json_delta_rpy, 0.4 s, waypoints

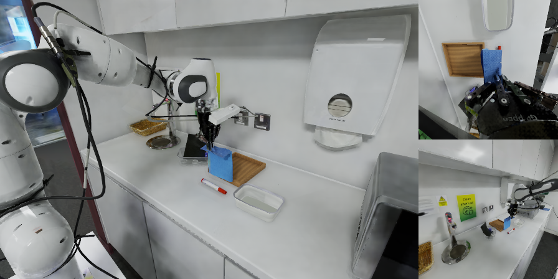R 586 -14 188, 10 0 -99, -99 0 -10, 9. Camera 28 -549 569, 66 64 -41, 69 -72 -2

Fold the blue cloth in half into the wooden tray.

{"arm": {"position": {"x": 76.7, "y": -3.8, "z": -30.4}, "rotation": {"roll": -0.2, "pitch": -1.0, "yaw": 0.1}, "grip": 0.00}}
